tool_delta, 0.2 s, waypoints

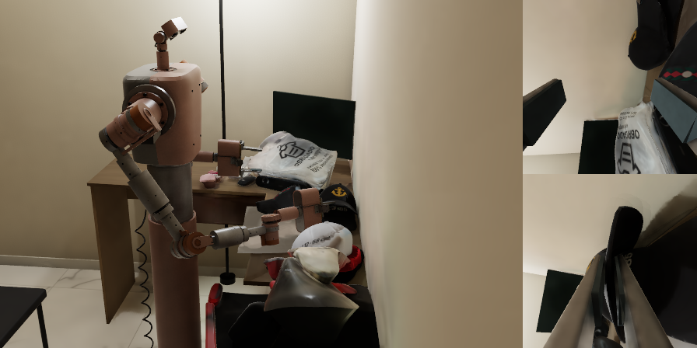R 253 770 1786, 79 10 61, 10 95 -29, 8. L -10 662 1972, 99 3 -10, -3 100 0, 78. Camera 873, 0 34 94, 100 0 0

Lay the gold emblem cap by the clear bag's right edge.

R500491503501500500492 L500503500500500500500
